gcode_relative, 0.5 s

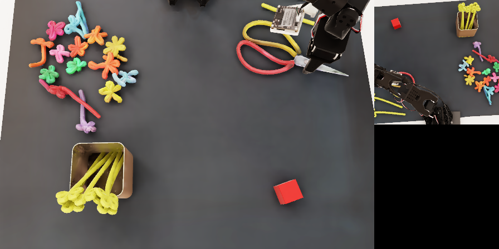R 131 215 24, 1 0 -100, -95 31 -1, 25. Camera 385 14 561, -24 -1 -97, -4 100 0

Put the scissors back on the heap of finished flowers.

G91 G1 X-0.1 Y-0.7 Z-10.0 A-0.1 B0.1 C0.0 S0.0
